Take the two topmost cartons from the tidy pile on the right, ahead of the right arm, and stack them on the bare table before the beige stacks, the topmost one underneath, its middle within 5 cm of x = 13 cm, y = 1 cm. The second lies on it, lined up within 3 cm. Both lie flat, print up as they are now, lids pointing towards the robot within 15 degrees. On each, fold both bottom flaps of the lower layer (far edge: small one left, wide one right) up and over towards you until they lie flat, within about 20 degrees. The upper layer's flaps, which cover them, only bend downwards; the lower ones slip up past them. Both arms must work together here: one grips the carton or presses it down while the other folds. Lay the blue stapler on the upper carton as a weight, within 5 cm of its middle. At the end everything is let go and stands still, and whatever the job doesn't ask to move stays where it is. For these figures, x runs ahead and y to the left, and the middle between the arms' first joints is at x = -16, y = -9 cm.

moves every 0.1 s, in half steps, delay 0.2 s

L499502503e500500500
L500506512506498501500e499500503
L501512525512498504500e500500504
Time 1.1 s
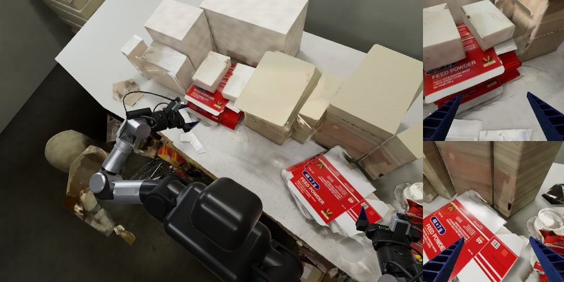C568 R597740256517557580598500479104e543709152 L423743368567560544555500416103e346705281

L505516532517498508500e501498509
L510518539524500509500e502498511
L517516539528502507500e503498512
L523514538530504507500e502498515
L533508531536508509500e503498517
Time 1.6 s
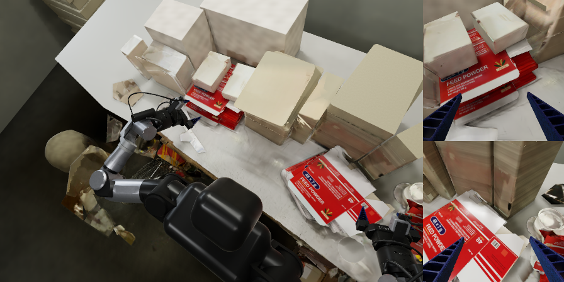C568 R597740256517557580598500479104e543709152 L423746376563555554556517419103e346705282

L545502519539514506500e503498517
L558496502540520504500e503498517
L569492486540526501500e503498517
L580490465539532499500e503498517
L583488444537534496500e505498516
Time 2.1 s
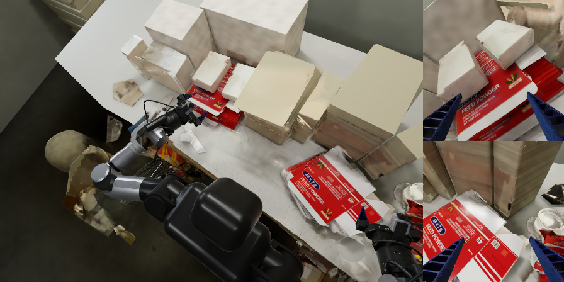C568 R597740256517557580598500479104e543709152 L434745382567537564545548425103e347704286

L585484424534538493500e504496514
L582484408531540493500e504492514
L573488394527542490500e503494512
L562490387522542489500e504496510
L551490389517538490500e504496510
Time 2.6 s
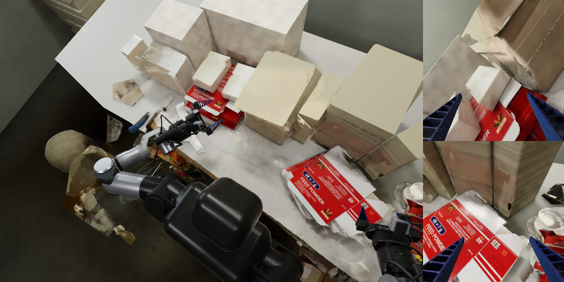C568 R597740256517557580598500479104e543709152 L455741365587514547524571434103e348703290

L540490398513534490500e502498508
L528492412509528492500e501498506
L518494433507522493500e500498504
L510498459504514495500e502500503
L505500485e501500502
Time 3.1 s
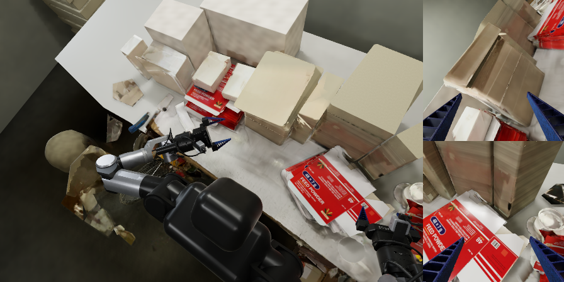C568 R597740256517557580598500479104e543709152 L465738340598501519511578439103e348703292

hold
hold
hold
hold
L521500492512510500489
L541500487525518499489
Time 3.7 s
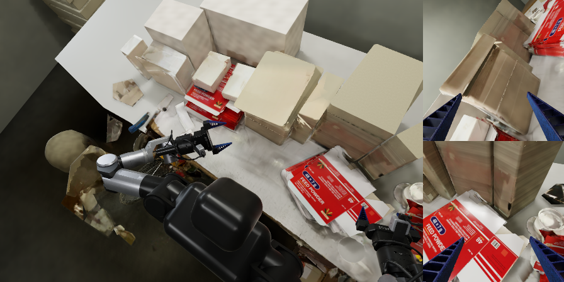C568 R597740256517557580598500479104e543709152 L466738337599500515510579439103e349703293

L551498487531522497481
L551498487530524496487
L551496487530524496484
L549494489530522496490
L551480487530522496493
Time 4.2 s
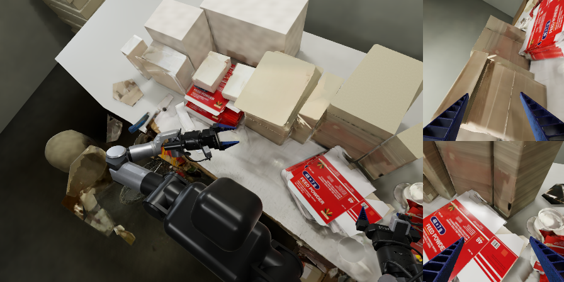C568 R597740256517557580598500479104e543709152 L477738333600496497502590457080e354708304

L551468487530522496500
L550460486533524496500
L550462486531524497500
L551460487530522496500
L551460487530522496500
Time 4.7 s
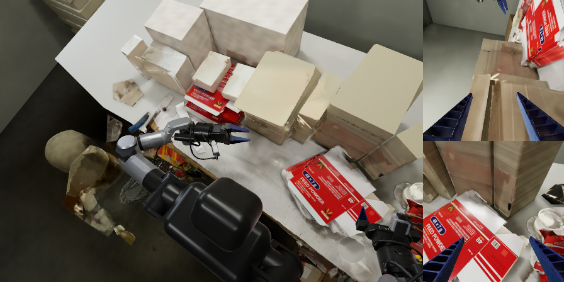C568 R597740256517557580598500479104e543709152 L489732329597497476499599484071e364712316

L529476494520514497500
L509490499506504499500
hold
hold
Re503498501
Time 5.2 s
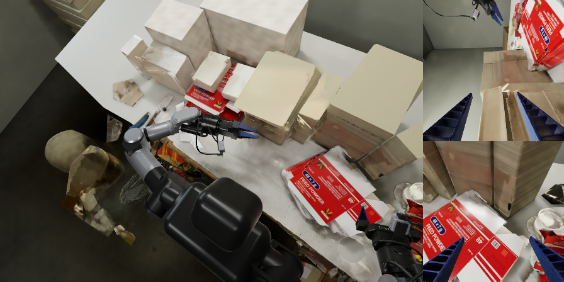C568 R597740256517557580598500479104e543709152 L497726328593500464500600500071e371711323

R499502503497500502500e507492503
R500504507494502501500e513484506
R502504511490504504500e520474509
R499506514488504503500e526466515
R500508519485504502500e530460519
R497508523483504503500e534456524
R497510525482506504500e538450531
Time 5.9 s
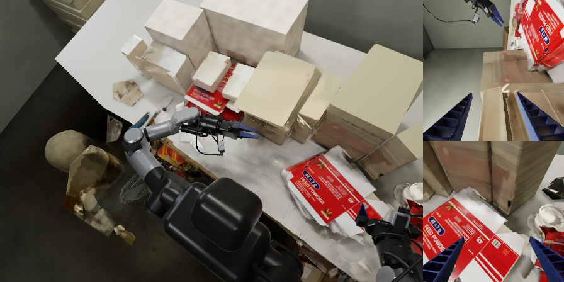C568 R597741259518564575597501476104e548702155 L497726327593500464500600500071e371711323

R495514526482508504500e538446535
R494516529480508503500e538444542
R492516533481508500500e538442550
R488518538481508500500e536442558
R483518541483510499500e535444565
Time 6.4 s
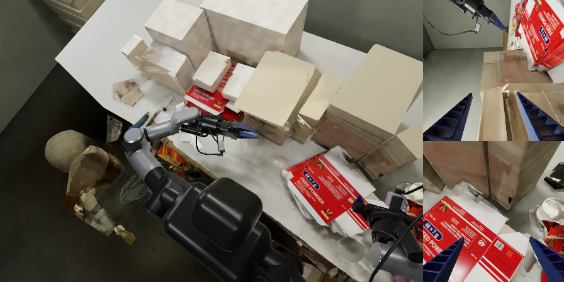C568 R596743266521575562595500468104e558689165 L497726327593500464500600500071e371711323

R481520542483510496500e532446572
R476522545483508496500e528450577
R473526547486506497500e525454583
R468528548488506496500e519460585
R463530546490506495500e514462588
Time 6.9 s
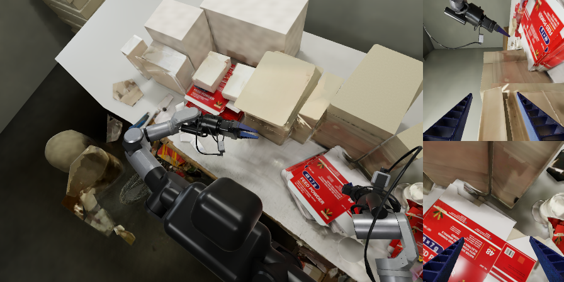C568 R592748277528583548591493459104e565675182 L497726327593500464500600500071e371711323

R460530546492504495500e508466589
R455534542493504497500e504476587
R454536540493504497500e500482587
R450538538495502496500e496486585
R450536533e492490578
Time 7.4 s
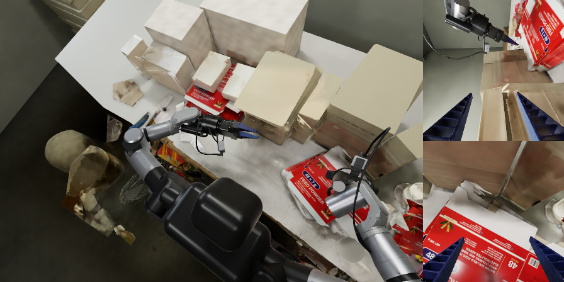C568 R582756289534585540588487454104e568667204 L497726327593500464500600500071e371711323

R450536529497500499500e490494572
R453534522e490498565
R458530519e490502556
R463526516e490502548
R468522513e489502540
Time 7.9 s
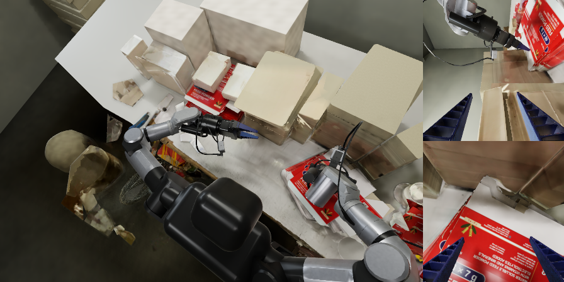C568 R570765297536585538587485452104e566665223 L497726327593500464500600500071e371711323

R475518508498500501500e492502529
R485512502e496502517
R496504500e499502506
hold
hold
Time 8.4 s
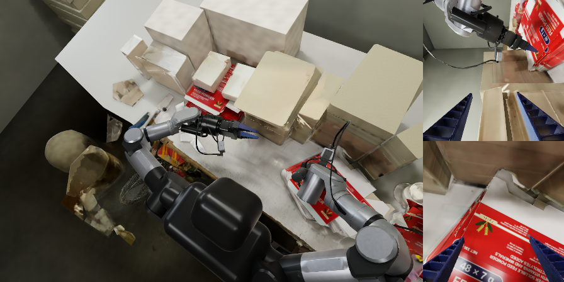C568 R564769299535586538587485453104e564665230 L497726327593500464500600500071e371711323

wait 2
R498504501
R498508501500498500500
R499510498500496500500
R499510498
R500510496
R499510498
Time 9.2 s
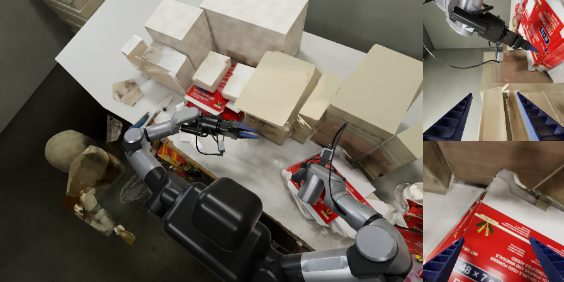C568 R564770299535585539587485454104e565666231 L497726327593500464500600500071e371711323

R499508498
R499508498
R500510500
R500512500
R502512499
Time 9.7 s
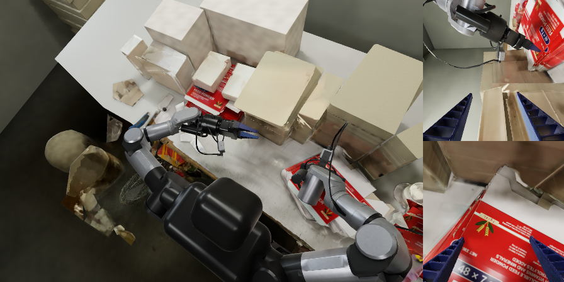C568 R564772299535585539588485454104e565667231 L497726327593500464500600500071e371711323

R502512499
R500500500
R500500500
hold
R500500500
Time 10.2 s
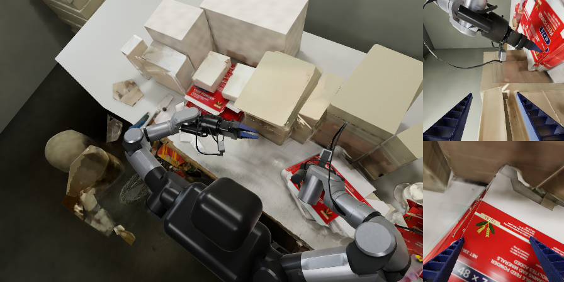C568 R564773300534585539588485454104e565667232 L497726327593500464500600500071e371711323

R501498497
hold
R497498499
R495498503
R491496505
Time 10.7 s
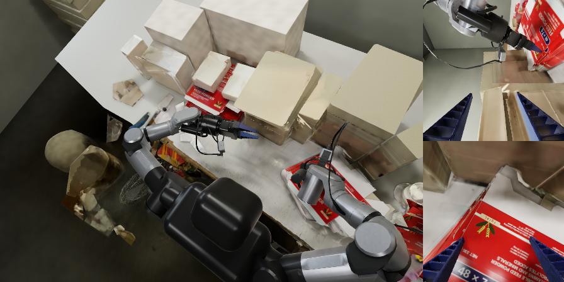C568 R564773300535585539588485454104e565667232 L497726327593500464500600500071e371711323

R493496507
R495496508
R495498508
R495500510
R495500510
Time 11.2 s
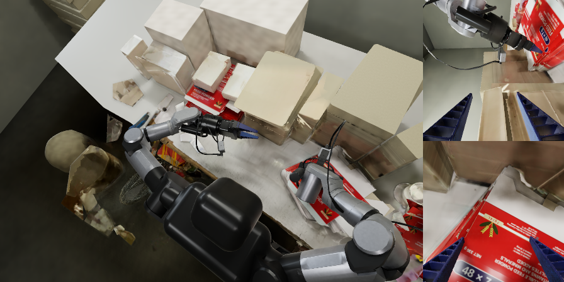C568 R563772301534586538588485454104e564667234 L497726327593500464500600500071e371711323

R494502509
R496502505
R499504503
R501506502
hold
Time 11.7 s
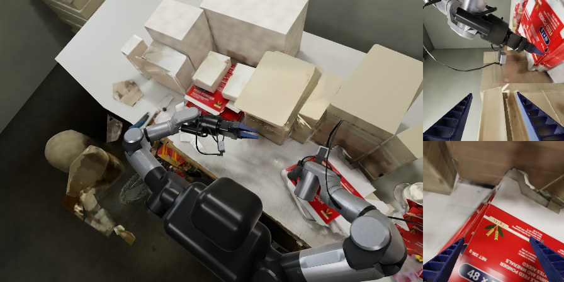C568 R561773303535586538588485454104e563667236 L497726327593500464500600500071e371711323

hold
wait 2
R502500496
R507500493
R511500484
R512500478
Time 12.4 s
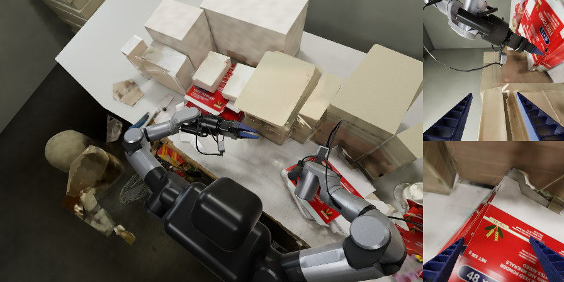C568 R562773303535586539588485454104e563667236 L497726327593500464500600500071e371711323

R512502478
R512500478
R514500477
R514500477
R512500478
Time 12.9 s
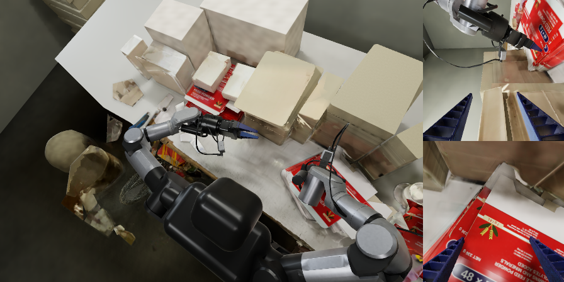C568 R565773298535586539588485454104e565667231 L497726327593500464500600500071e371711323

R512500478
R507488484
R502476492
R497458476502498499460
R494446456502498499460
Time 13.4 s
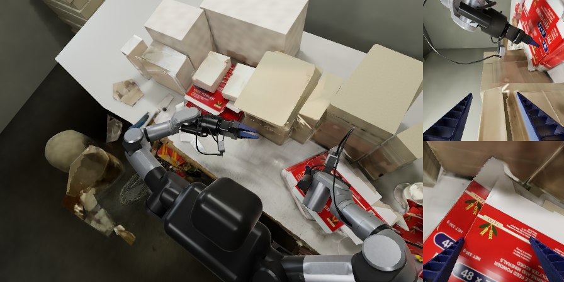C568 R568772293535586538588485454104e567667223 L497726327593500464500600500071e371711323

R492448441501500502460
R493454439501500502479
R495476461500500500492
R495494489
hold
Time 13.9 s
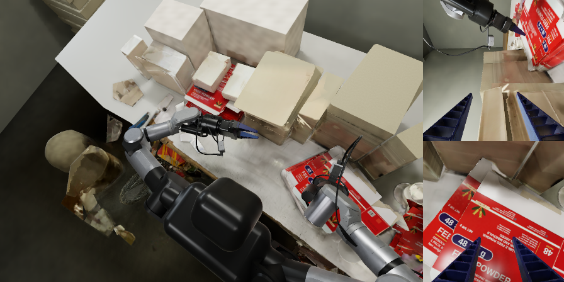C568 R567760282535585539588486454051e567665207 L497726327593500464500600500071e371711323

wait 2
R508498498500502500500e501500497
R532490495499508498500e500502488
R565478488499518498500e500504474
R595468479501526497500e499508461
R617462466500532500500e498512452
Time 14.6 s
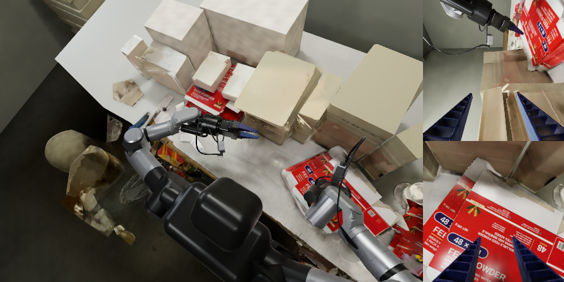C568 R571759280536585537586484451051e567665203 L497726327593500464500600500071e371711323

R627462448500538504500e499520444
R629464430502542511500e497528438
R618474413503542517500e496536437
R602484402507540526500e495544435
R581498399512536535500e492550437
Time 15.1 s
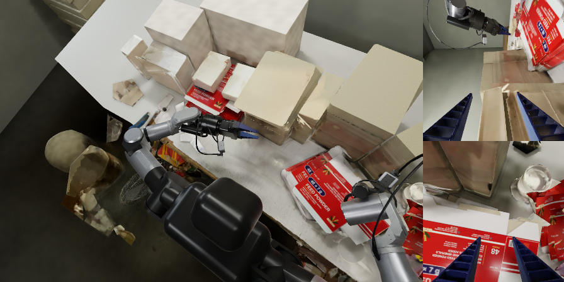C568 R601750267542587525569487428051e567670190 L497726327593500464500600500071e371711323

R561510401520534540500e492560441
R538524413524528544500e494574448
R516534431533520546500e494578459
R503538447539516544500e493578466
R494540459541512540500e493578476
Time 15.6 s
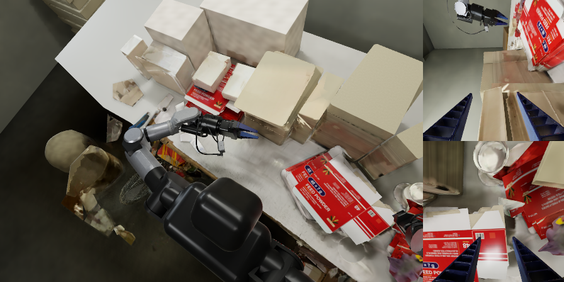C568 R616753244517594530547519414051e565685176 L497726327593500464500600500071e371711323

R488538477544508537500e494576487
R485536491545506531500e494572494
R485532498542506526500e493566500
R487526501536506520500e493558504
R489520505530504514500e494546506
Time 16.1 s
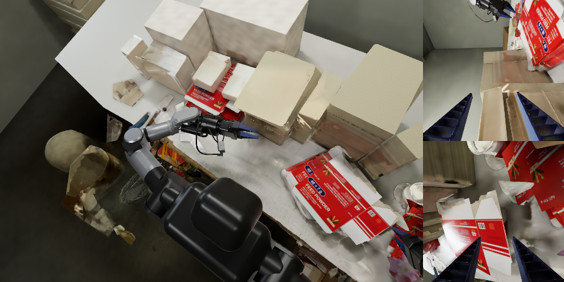C568 R612762237490577563528562427051e563703171 L497726327593500464500600500071e371711323

R491514505524502509500e496534505
R496508505515502505500e498520504
R499502503507502503500e498508501
hold
hold
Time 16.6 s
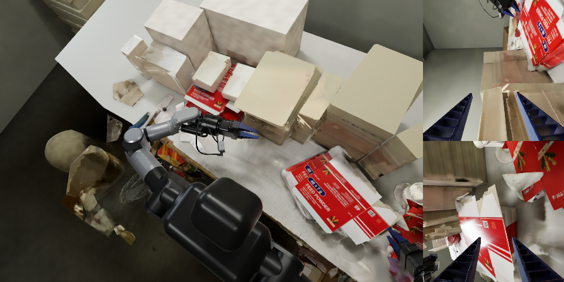C568 R610766237485562577520578441051e562713172 L497726327593500464500600500071e371711323

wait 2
R497512502503500501492
R495524503507500503492
R494530501508500502495
R497524502508500502500
R491522505507500503490
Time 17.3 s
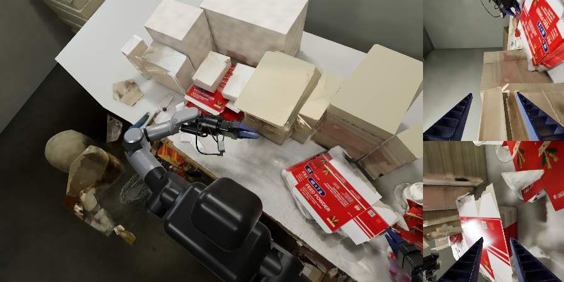C568 R609769238484559579520581444044e562715173 L497726327593500464500600500071e371711323

R486522508507500503490
R483522510506500501494
R488514507506500501500
R494504506503500501484
R497500507502500499484
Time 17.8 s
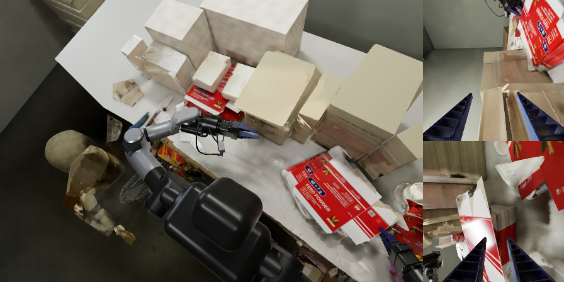C568 R606774239483554583518584449034e561721174 L497726327593500464500600500071e371711323

R497498507500500500479
R498500504500500500487
R498502501500500500485
R499502498500500500486
R496460505508500502486
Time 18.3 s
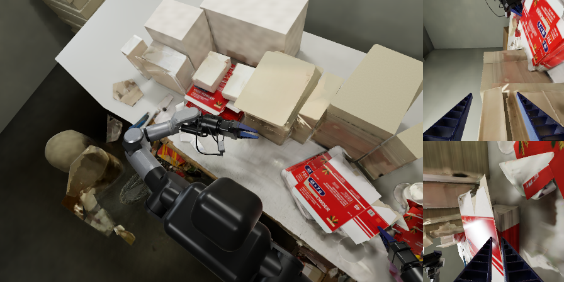C568 R606774241483552583518585450015e560721173 L497726327593500464500600500071e371711323

R494420509517498504490
R493394511522498505487
R491390512525498506490
R485430509517496504492
R479470508508494502495
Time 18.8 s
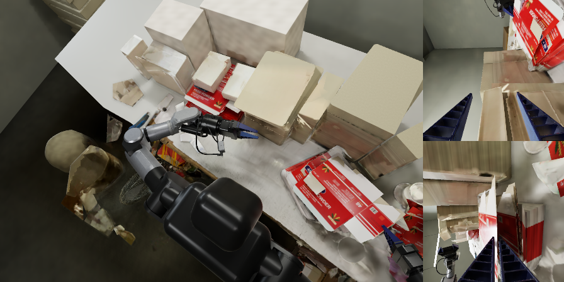C568 R604757243480540590515591462008e560719171 L497726327593500464500600500071e371711323

R475486508507494503500
R474486511507494503500
R476486510505494504500e494494490
R481490507504496502497e496492490
R481494507503496501497
